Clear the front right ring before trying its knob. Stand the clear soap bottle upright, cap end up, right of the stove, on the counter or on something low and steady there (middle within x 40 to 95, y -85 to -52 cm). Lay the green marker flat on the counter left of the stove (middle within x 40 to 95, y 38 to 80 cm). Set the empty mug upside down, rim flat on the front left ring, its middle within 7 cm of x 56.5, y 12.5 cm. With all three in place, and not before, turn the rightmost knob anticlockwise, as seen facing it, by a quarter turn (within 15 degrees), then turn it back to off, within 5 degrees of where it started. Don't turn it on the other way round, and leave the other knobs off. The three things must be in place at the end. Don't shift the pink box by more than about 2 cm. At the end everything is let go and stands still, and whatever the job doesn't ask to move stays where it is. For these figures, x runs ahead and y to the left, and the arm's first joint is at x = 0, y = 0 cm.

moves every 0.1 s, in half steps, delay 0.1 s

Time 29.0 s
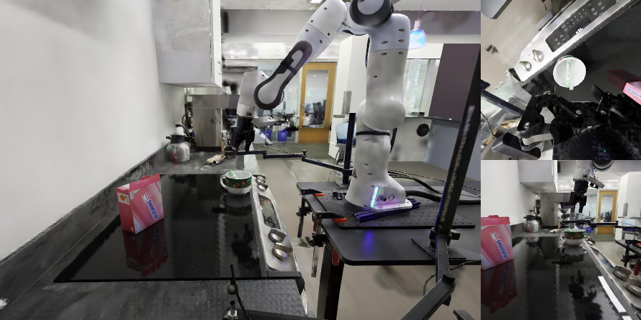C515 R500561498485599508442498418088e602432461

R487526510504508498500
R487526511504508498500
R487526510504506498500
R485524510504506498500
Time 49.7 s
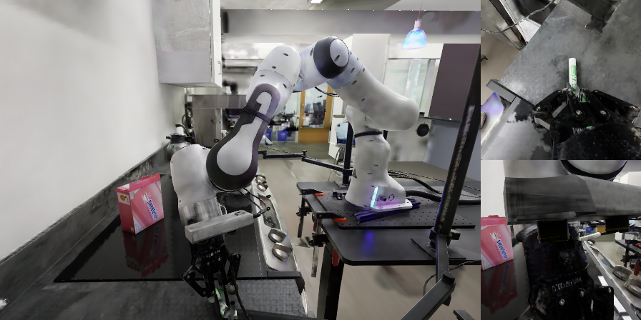C515 R491606345526587457414500449022e552477428

R500500500500500500518
R500500500500500500509
hold
hold
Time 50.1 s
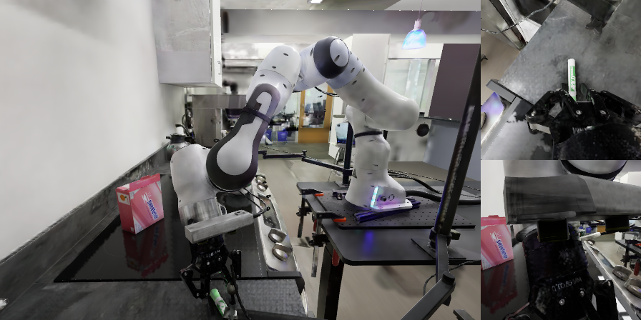C515 R491606345526587457414500449045e552477428

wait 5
R498464502
R496428504
R496386515
R497358525500498500500
R500356554500494500500
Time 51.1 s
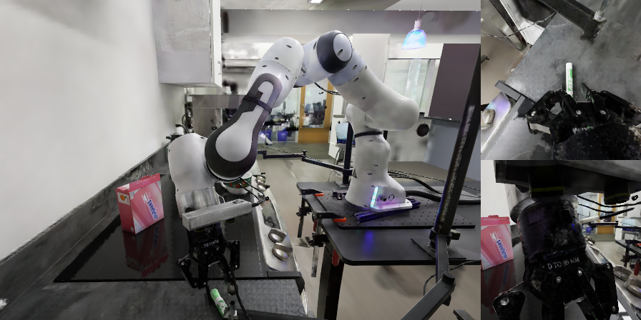C515 R490597345526587458414500448045e554472429

R501366584500492500500
R505400600500490500500
R506430604498488502500
R509452600498486502500
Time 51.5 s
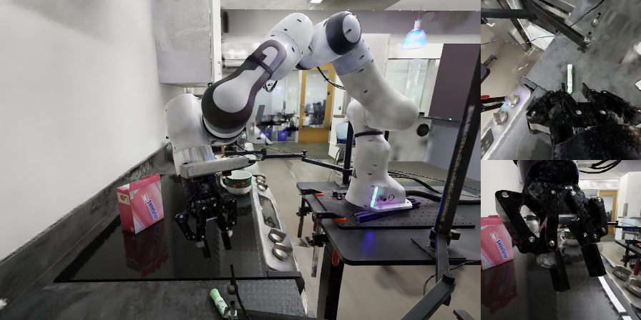C515 R489577356528587459416502446045e561460435

R510474569498488502500
R509476565496486502500
R505472566496484504500
R503466578496484504500
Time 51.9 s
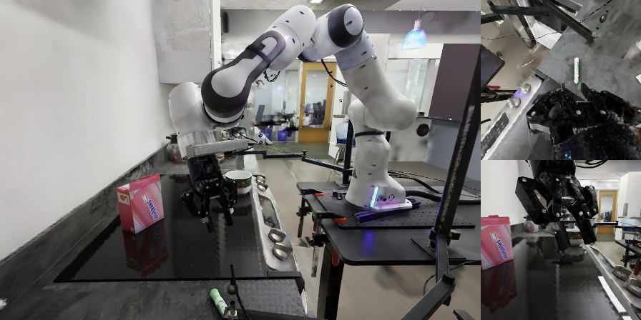C515 R490571368529587461418502443045e564454440

R501470562496486504500
R499470566496486504500
R498472571496484504500
R497472581496484504500
